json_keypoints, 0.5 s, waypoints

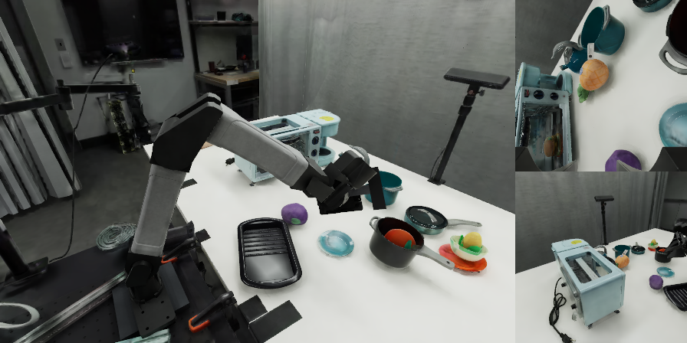R 479 -56 154, 75 43 -50, -22 -55 -81, 44. Camera 15 -458 564, 46 74 -49, 84 -54 -3
{"arm": {"points": [389.1, -108.6, 213.9, 486.2, -39.0, 180.1, 472.4, -74.0, 128.6]}}

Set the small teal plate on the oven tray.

{"arm": {"points": [383.1, -165.4, 169.9, 469.2, -96.4, 112.9, 448.6, -137.3, 68.2]}}
